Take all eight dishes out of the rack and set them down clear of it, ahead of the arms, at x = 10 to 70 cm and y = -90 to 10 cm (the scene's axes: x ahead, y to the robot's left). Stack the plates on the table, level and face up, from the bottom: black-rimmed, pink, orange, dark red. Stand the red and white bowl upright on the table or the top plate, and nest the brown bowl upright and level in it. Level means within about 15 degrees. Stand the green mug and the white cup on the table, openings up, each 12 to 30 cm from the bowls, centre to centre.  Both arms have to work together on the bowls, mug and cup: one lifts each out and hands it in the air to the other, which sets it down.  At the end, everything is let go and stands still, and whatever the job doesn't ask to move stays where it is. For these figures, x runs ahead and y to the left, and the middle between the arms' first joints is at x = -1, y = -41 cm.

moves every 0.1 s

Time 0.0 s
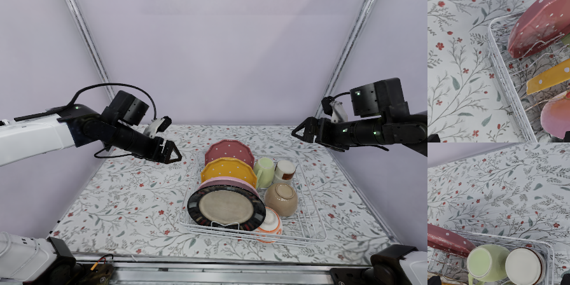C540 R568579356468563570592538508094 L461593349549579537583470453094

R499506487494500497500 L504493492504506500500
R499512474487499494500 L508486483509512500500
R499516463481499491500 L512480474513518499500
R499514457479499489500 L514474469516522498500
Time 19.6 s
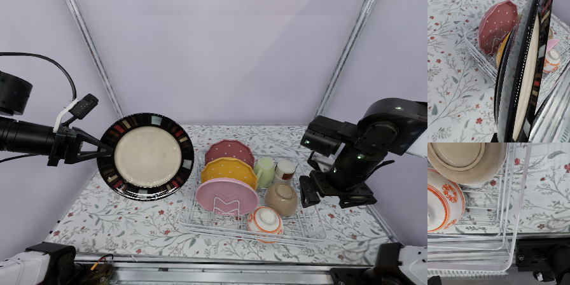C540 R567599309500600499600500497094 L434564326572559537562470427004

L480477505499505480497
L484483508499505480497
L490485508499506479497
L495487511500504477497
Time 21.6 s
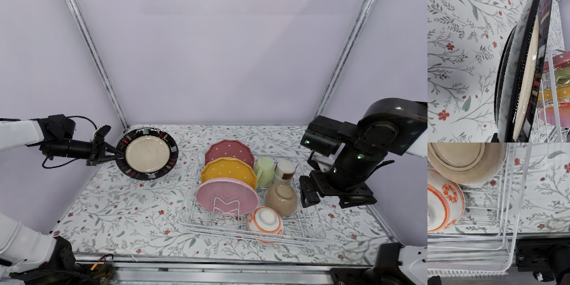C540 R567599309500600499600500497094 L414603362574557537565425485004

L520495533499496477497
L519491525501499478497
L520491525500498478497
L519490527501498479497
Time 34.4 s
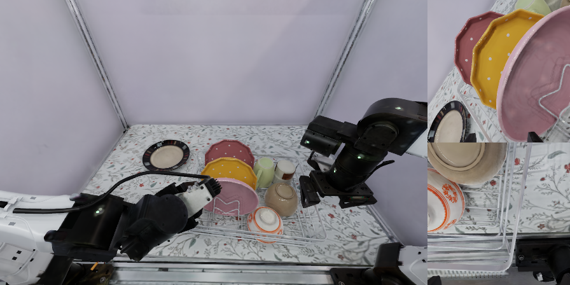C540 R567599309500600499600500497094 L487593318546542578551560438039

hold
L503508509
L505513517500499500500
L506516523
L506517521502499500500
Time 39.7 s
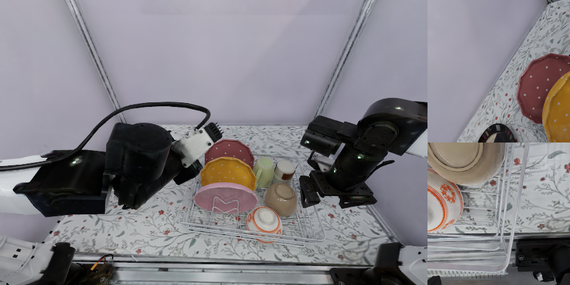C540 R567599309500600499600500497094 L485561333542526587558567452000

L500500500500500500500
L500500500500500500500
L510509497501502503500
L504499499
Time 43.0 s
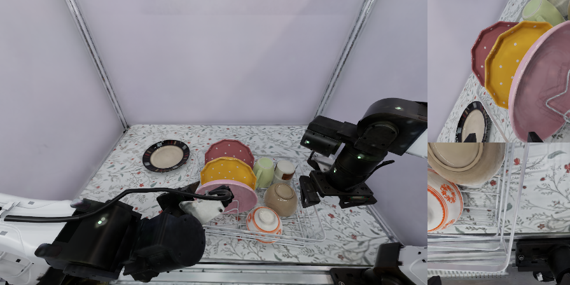C540 R567599309500600499600500497094 L489587314539536585546573449039

L499509501
L500503500
hold
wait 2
L503507511499499500500
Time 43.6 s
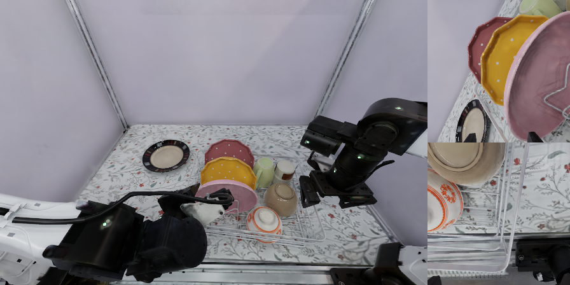C540 R567599309500600499600500497094 L489589314538537585544573449039

L505513520
L505516523498498501500
L506516521
L509511514498501500500
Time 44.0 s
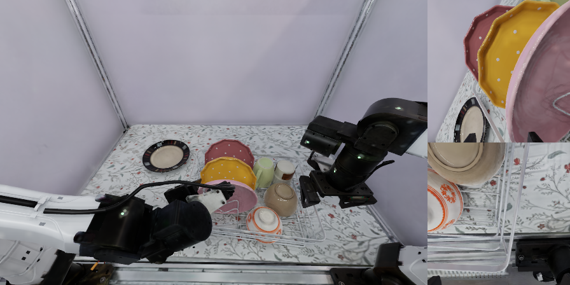C540 R567599309500600499600500497094 L489593321534538586545574449039

L508508512
L507507511499500500500
L506506509
L505505506
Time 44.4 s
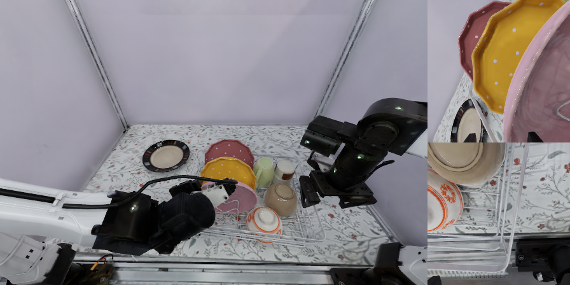C540 R567599309500600499600500497094 L490596325533540585544573448039

L505503505
L504502506499500499500
L504504507
L504505507
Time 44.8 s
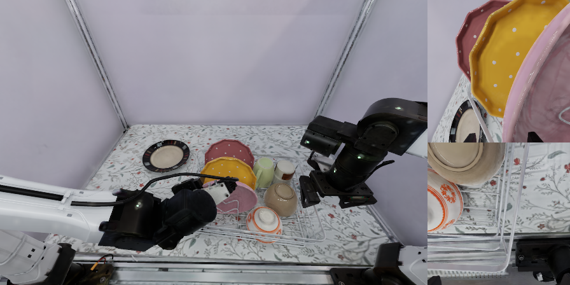C540 R567599309500600499600500497094 L491598327533540585545573448039

L504502504
L503500501
L502499500
L502499500
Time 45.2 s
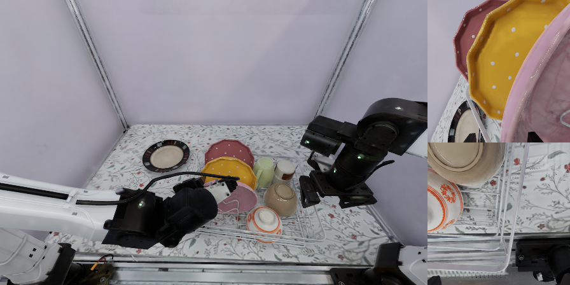C540 R567599309500600499600500497094 L492598328533541585545573448039

hold
hold
hold
hold
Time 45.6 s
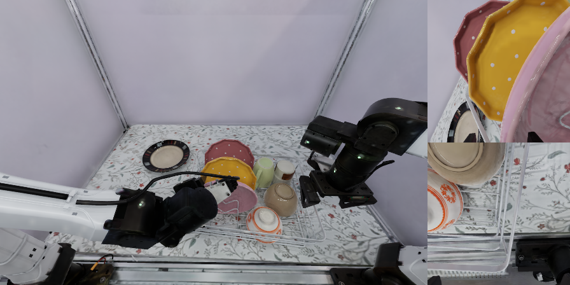C540 R567599309500600499600500497094 L492598328534540585545572448039

hold
L500500500500500500460
L500500500500500500460
L500500500500500500477
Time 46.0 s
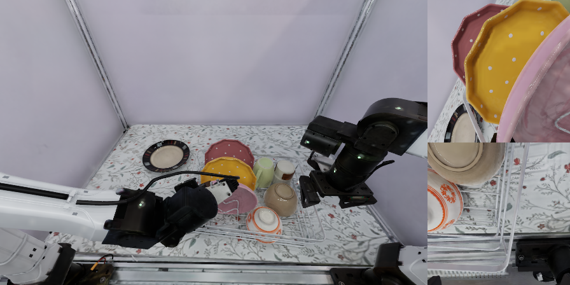C540 R567599309500600499600500497094 L493598327535541584545571446004

L496500501
L496500501
L496500501
L496500501
L496500501
L496500501
L497500501
L497500501
L497500501
L497500501
L497500501
L497500501
L497500501
L497500501
L497500501
L497500501
L497500501
L497500501
L498499501
L498499501
L498499501
L498499501
L498499501
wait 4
L498495503501501500497
L498490505502503500497
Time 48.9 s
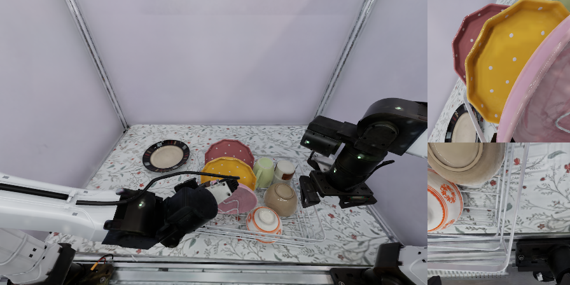C540 R567599309500600499600500497094 L493598327535540584546571447004

L497484505504504500497
L497480504506505500497
L499475502508504499497
L502470500509504497497
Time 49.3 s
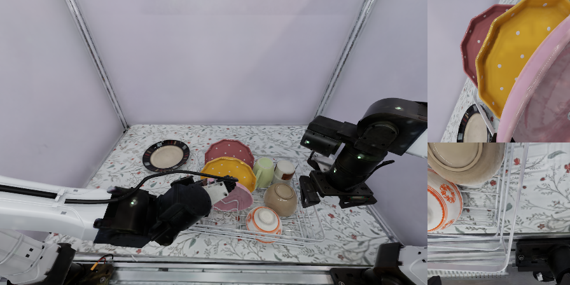C540 R567599309500600499600500497094 L491595328535539585540576449004

L505460500509503494497
L506449501510502492497
L506431503508501489497
L508413505508500487497
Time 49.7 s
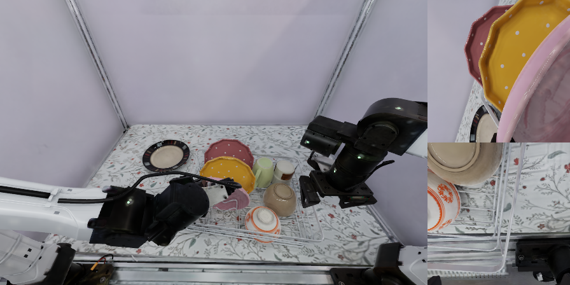C540 R567599309500600499600500497094 L490593328535538586532581451004

L508416505507500485496
L509425504506500481496
L505418503503500478496
L507424502502500477497
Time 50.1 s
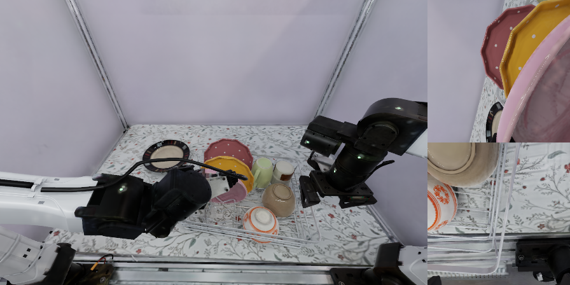C540 R567599309500600499600500497094 L489584329531538587525585454004

L508427502502500476497
L507418500501501474497
L511430498500502474497
L501429500494500470497
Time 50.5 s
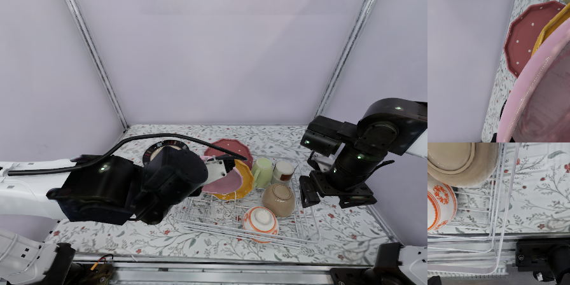C540 R567599309500600499600500497094 L486573330527536589525587457004

L488432501490498467497
L475441503485496465497
L471447502482495463497
L477457499482497462497
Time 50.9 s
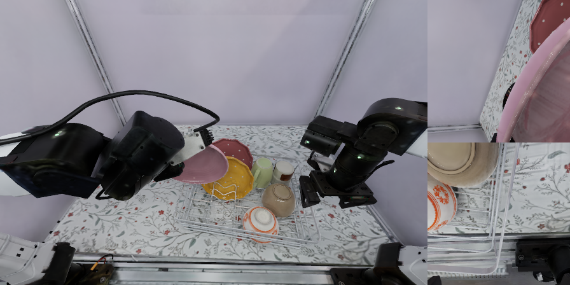C540 R567599309500600499600500497094 L474565334520540589534583455004

L482468499481498463497
L485476500480498463497
L489477501481499463497
L490476503482498462497
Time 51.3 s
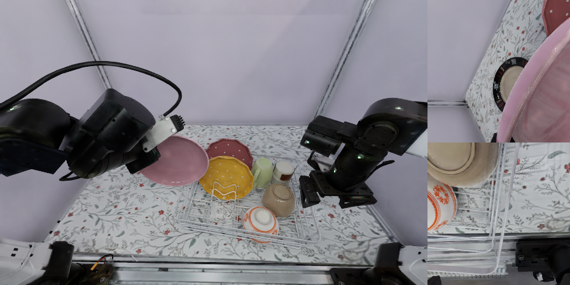C540 R567599309500600499600500497094 L457565337511554584548571448004

L492476505482498460497
L498475506484499460497
L500478509485499460497
L504481512487499460497
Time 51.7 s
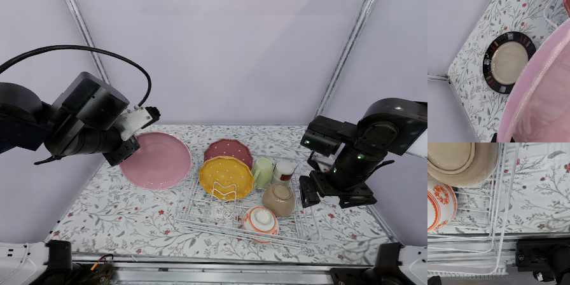C540 R567599309500600499600500497094 L442568341506567574562556445004

L510480513489500461497
L512483517490500461497
L516485520491501461497
L519485523493502462497
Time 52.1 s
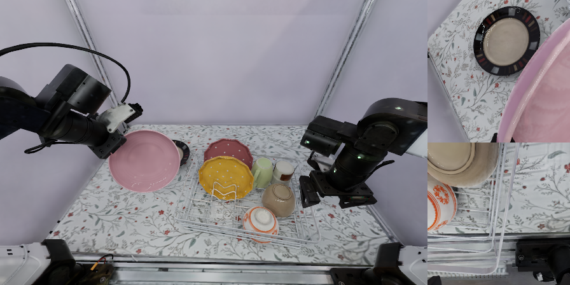C540 R567599309500600499600500497094 L430573344504578563576539448004

L522488528494502463497
L525493532494503464497
L527493534495504466497
L527494538496504466497
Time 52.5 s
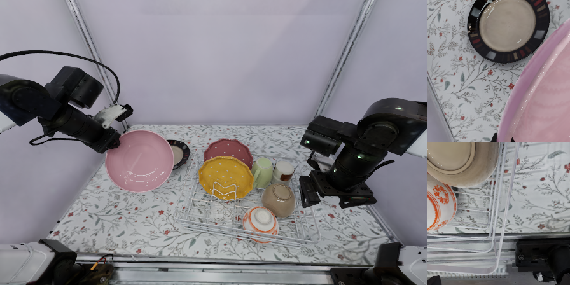C540 R567599309500600499600500497094 L422580350505587550586522454004

L528494541497503467497
L530491541500503467497
L530490545501502467497
L530489548502501466497
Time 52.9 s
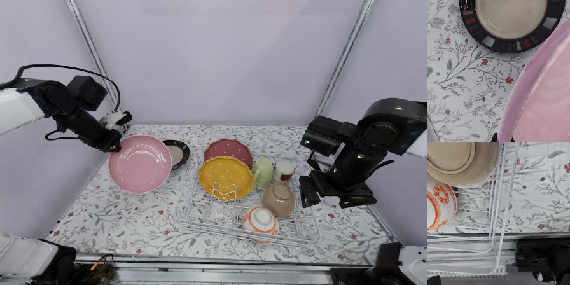C540 R567599309500600499600500497094 L417590355508593535592507460004

L531487550503501467497
L531491552502500467497
L531494552502499467497
L532493550502498467497
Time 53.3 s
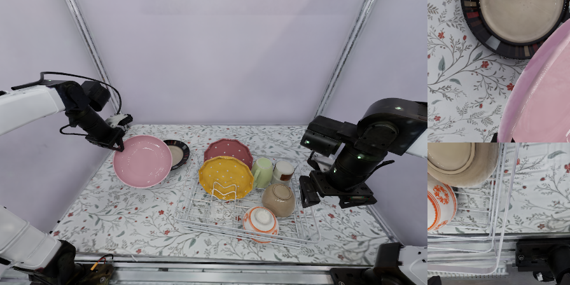C540 R567599309500600499600500497094 L413598364513596524595495468004

L531496551501497467497
L532497552501495467497
L533496550501494467497
L533500550500493467497
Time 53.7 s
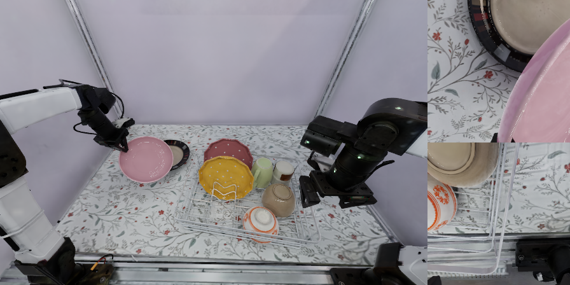C540 R567599309500600499600500497094 L410607372518597514596485477004

L533501549498492467497
L534500548499492467497
L534503548498490467497
L535505545497489467497
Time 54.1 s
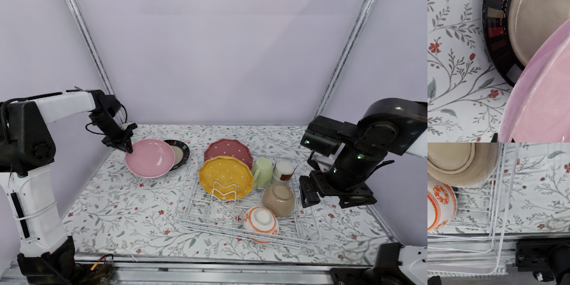C540 R567599309500600499600500497094 L409616380523597505597477487004

L536502544497489467497
L537506541497489467497
L537508538498489468497
L536502532500490471497
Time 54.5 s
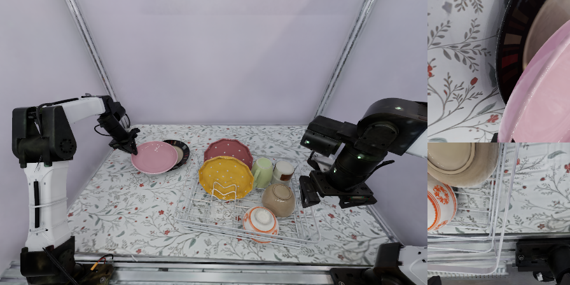C540 R567599309500600499600500497094 L409626388533594496594467500004

L535505528503492474497
L534505526505494477497
L533505525507495479497
L533508524507496480497
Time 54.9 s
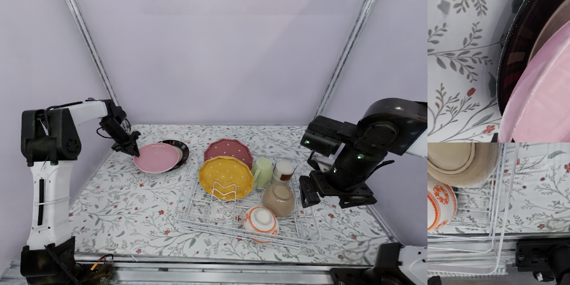C540 R567599309500600499600500497094 L410630388539592493592462506004

L531510524508496481497
L530511524509497482497
L528512524509497483497
L526512524509497485497
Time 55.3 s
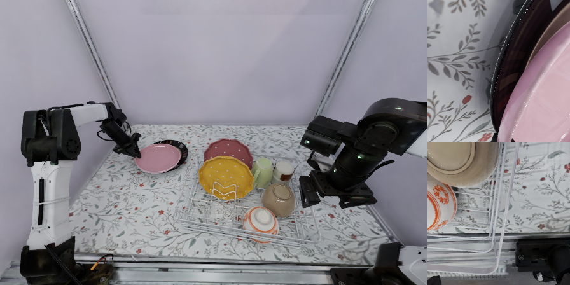C540 R567599309500600499600500497094 L411632388543590494590458509004

L525510524509498486497
L525512523509499486497
L524513522509499487497
L524515522508499487497
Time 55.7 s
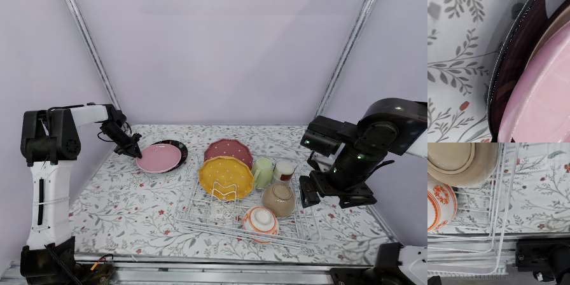C540 R567599309500600499600500497094 L411633389545589495589455509004

L524513522508500488497
L523512521508500489497
L523512521508500489497
L523512521508500489497
L523512521508500489497
L523512521508500489497
L523512521508500489497
L523512521508500489497
L522506520508500489497
L522499519508500489497
L521494519507500489497
L520489518508500489497
L520487518508500490497
L520485519508500489497
L520485519508500489497
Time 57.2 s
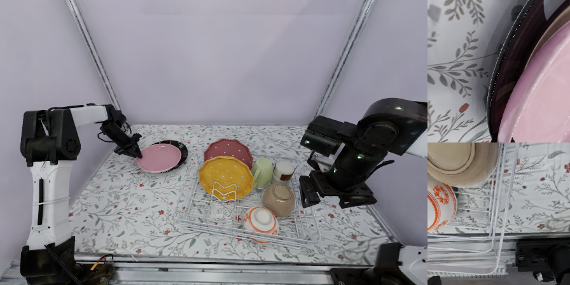C540 R567599309500600499600500497094 L411633389545589495589455509004

L520486519508500489497
L521487519508500488497
L522488519508500488497
L522488519508500488497
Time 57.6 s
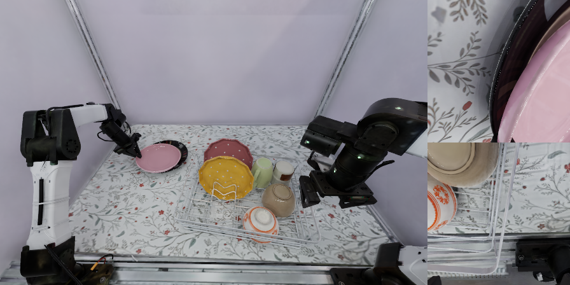C540 R567599309500600499600500497094 L410633389544590495590457509004

L522488519508500488497
L522489518508500488497
L522489515507499487497
L521489512506499487497
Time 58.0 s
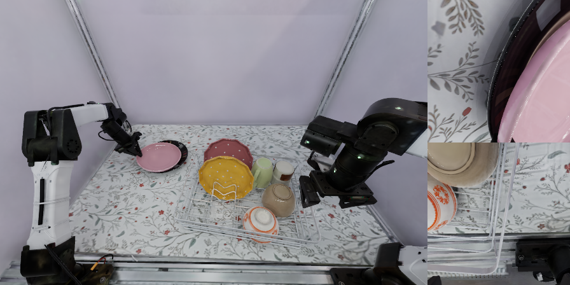C540 R567599309500600499600500497094 L411633392543590498590457507004

L520490510504499487497
L519490505502499487497
L518490502501499488497
L516489500500499488497
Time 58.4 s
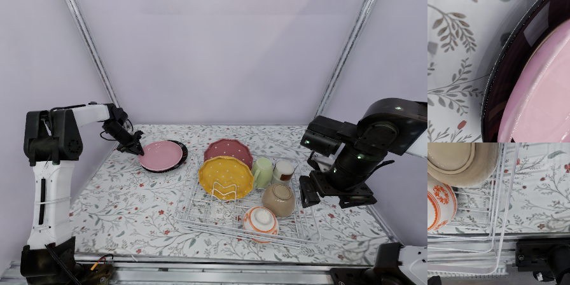C540 R567599309500600499600500497094 L412633394545589501589455505004

L514488499500499489497
L512489498500499490497
L510490498500499492497
L507492498500499494497
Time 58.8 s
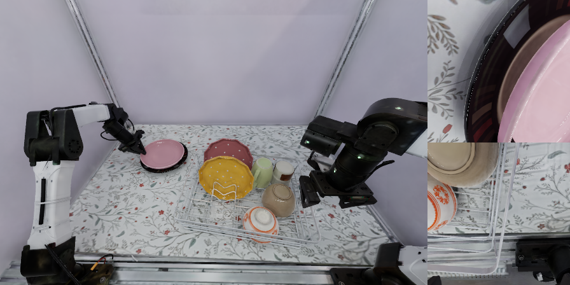C540 R567599309500600499600500497094 L415632394550586501586450506004

L504494498500500496497
L502495498
L500496499
L500497499
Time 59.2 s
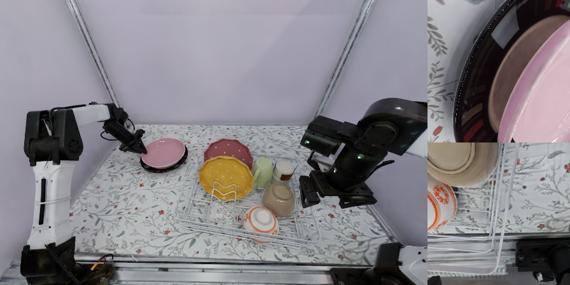C540 R567599309500600499600500497094 L416631394553585501585447506004

L499497499
L499498499
L499498499
L499498499
L499503501
L498507503
L498509503
L497511504
L497514505
L498516506
L498518506
L497520506
L497521507
L497520507
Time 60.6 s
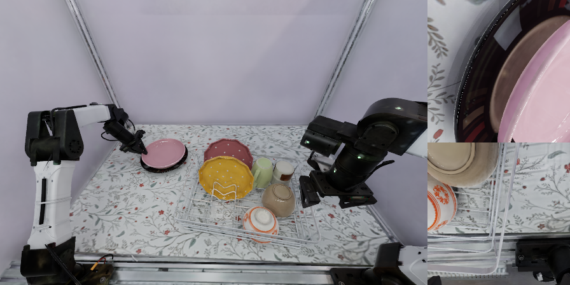C540 R567599309500600499600500497094 L416632394553585501585447506004

L497518506
L497515506500500500515
L497513507500500500515
L497514507500500501513
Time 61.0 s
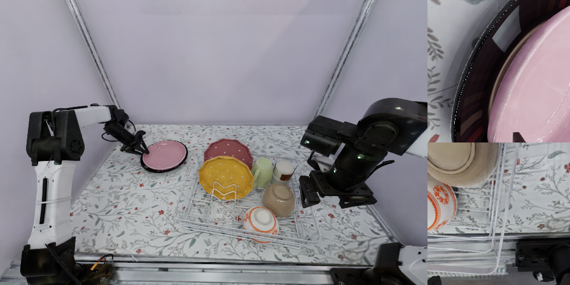C540 R567599309500600499600500497094 L417633395555583501583445506017

L495515506
L495515502499501503500
L495510500499501503500
L495508500500501504500
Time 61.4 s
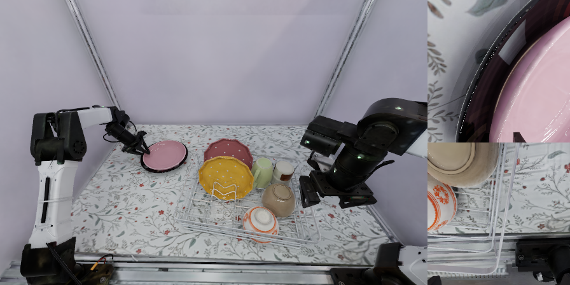C540 R567599309500600499600500497094 L417634396556583501583444506018

L495507499499501504500
L495506498499500504500
L495506498499500504500
L495505498499500503500
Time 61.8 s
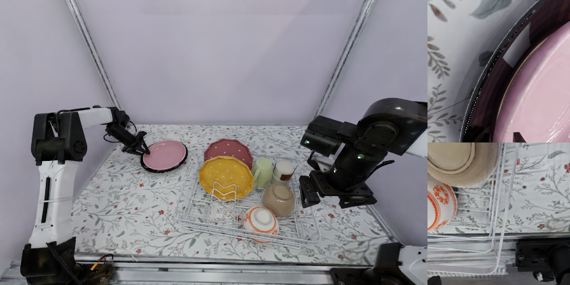C540 R567599309500600499600500497094 L417635396555583501583445505018

L496504498
L496504498
L497504498
L497503498
L497503498
L497503498
L497503498
L498503498
L497503498
L498503498
L498503498
L498503498
L488487497
L479471496
L478457491503503504500
L481446486507504503500
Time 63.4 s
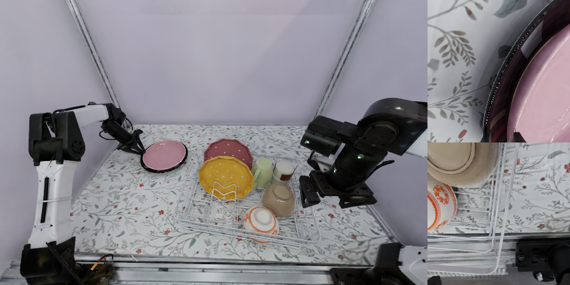C540 R567599309500600499600500497094 L410633396549587501587451505018

L503444475512509502500
L523437468518514502500
L534437468522516502500
L542443476525518502500
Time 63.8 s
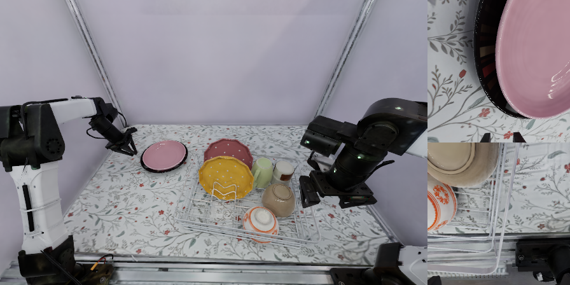C540 R567599309500600499600500497094 L410621383542591503591459492018

L538457487522515500500
L537466487521514500500
L536470486520514500500
L534471486518512499500
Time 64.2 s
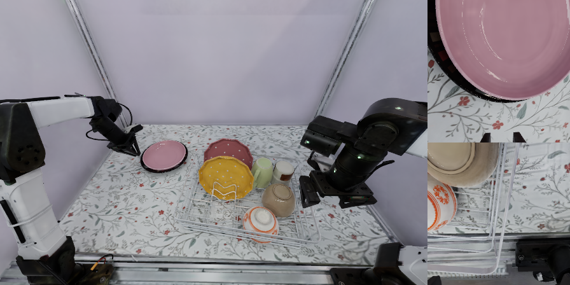C540 R567599309500600499600500497094 L418616376536593510591467474018

L538463487521513499522
L542462486522514499522
L538468486519513499514
L541467485519514499500
